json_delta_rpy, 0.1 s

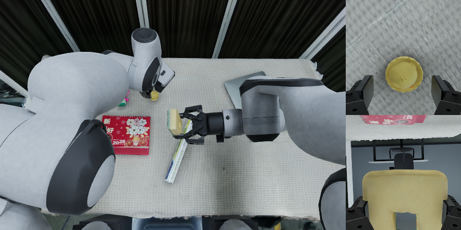R 378 -42 180, 1 98 -21, -100 1 2, 59. L 578 50 69, 0 0 -100, -80 59 0, 57. Camera 156 -15 849, 37 -2 -93, -2 -100 1

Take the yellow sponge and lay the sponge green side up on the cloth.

{"right": {"position": {"x": -3.1, "y": 1.3, "z": 0.1}, "rotation": {"roll": 0.8, "pitch": 0.0, "yaw": 0.0}, "grip": 0.22}, "left": {"position": {"x": -1.6, "y": 0.1, "z": 5.7}, "rotation": {"roll": -0.5, "pitch": 0.1, "yaw": 0.0}, "grip": 1.00}}
